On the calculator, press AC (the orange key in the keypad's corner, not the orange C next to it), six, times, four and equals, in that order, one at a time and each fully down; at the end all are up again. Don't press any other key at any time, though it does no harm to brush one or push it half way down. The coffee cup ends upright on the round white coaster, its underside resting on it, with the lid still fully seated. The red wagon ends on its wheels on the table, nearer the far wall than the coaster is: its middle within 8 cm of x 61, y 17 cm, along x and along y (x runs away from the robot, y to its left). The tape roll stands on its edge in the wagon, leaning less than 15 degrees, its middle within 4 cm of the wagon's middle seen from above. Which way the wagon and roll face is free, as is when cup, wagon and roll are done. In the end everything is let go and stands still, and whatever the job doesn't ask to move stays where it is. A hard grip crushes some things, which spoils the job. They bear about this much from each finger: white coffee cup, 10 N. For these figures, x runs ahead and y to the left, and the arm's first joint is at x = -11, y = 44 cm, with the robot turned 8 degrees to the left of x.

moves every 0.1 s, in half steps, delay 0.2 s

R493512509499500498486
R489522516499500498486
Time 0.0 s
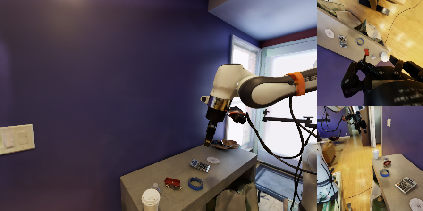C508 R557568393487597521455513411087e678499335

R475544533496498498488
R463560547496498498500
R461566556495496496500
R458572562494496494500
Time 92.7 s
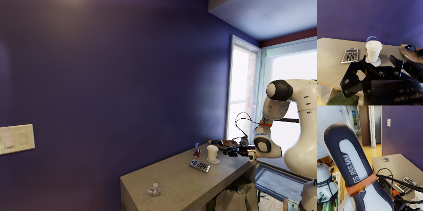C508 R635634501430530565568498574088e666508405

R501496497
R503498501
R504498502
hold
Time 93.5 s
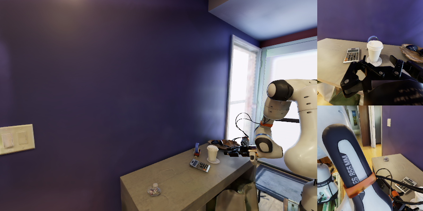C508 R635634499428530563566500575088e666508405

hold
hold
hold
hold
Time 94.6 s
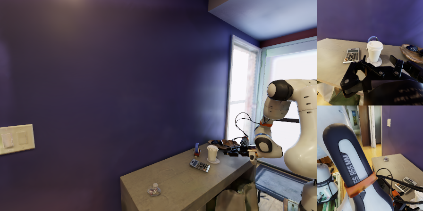C508 R635634500428530563566500575088e666508405

done
